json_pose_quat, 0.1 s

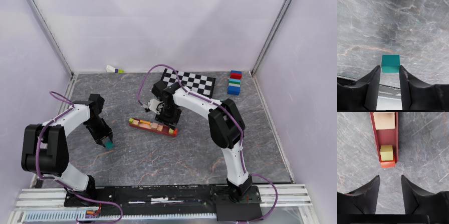R 310 -52 81, 7 11 -99, 94 -35 3, 38. L 233 257 60, 3 -3 -100, 57 -82 4, 29. Camera -189 -17 906, 57 -1 -82, -2 -100 0
{"right": {"position": [0.310, -0.052, 0.081], "rotation": [0.025, -0.818, -0.571, -0.062], "gripper": 0.038}, "left": {"position": [0.233, 0.257, 0.060], "rotation": [0.018, 0.954, 0.299, 0.012], "gripper": 0.029}}

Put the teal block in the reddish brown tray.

{"right": {"position": [0.308, -0.070, 0.107], "rotation": [0.042, -0.840, -0.532, -0.099], "gripper": 0.045}, "left": {"position": [0.248, 0.227, 0.076], "rotation": [0.021, 0.934, 0.356, 0.013], "gripper": 0.018}}
